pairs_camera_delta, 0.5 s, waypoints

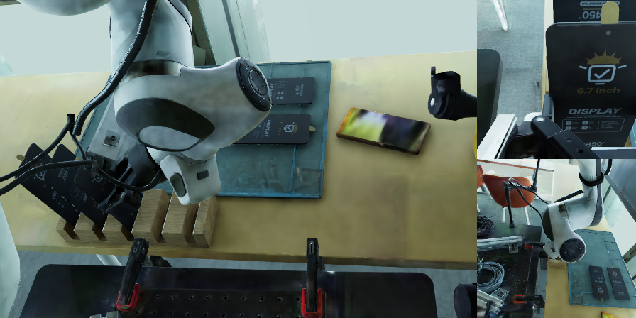R -202 47 826, -65 39 65, 15 -78 61, 72. Camera 714, -19 -63 -75

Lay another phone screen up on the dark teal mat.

position x=-14 y=-49 z=-22 rotation rx=-2.0 ry=+9.1 rz=-7.4 grip=-41
